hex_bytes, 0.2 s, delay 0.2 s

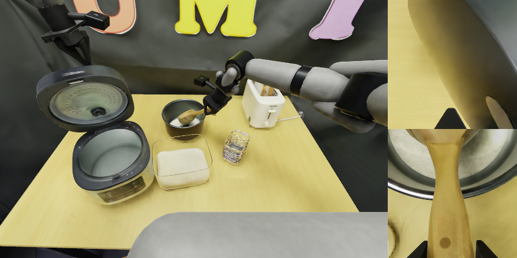R 58 446 530, -32 91 26, 65 1 76, 25. L -296 217 464, 16 99 0, 0 0 -100, 0. Base. Camera 623, 0 72 69, 100 0 0

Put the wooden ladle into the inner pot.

7A37DA8908147EF815FFF800800800800800800FFF800800800
